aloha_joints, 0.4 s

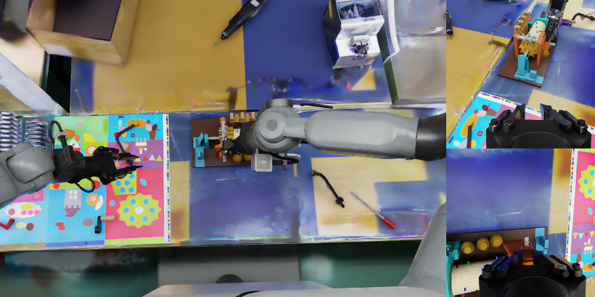R joints 21 54 -86 103 -27 11 -42, 403 7 116, 10 33 -94, -4 94 33, 18. L joints 123 27 -41 -104 -59 -11 19, 373 241 153, 23 -63 -74, -94 -34 -1, 27. Camera 136 23 1135, 26 -1 -96, -3 -100 0
[2.155, 0.469, -0.714, -1.810, -1.036, -0.196, 0.333, 0.30, 0.373, 0.947, -1.505, 1.805, -0.466, 0.193, -0.741, 0.20]

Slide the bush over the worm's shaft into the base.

[2.155, 0.469, -0.714, -1.810, -1.036, -0.196, 0.333, 0.30, 0.287, 0.783, -1.506, 1.781, -0.604, 0.273, -0.399, 0.00]
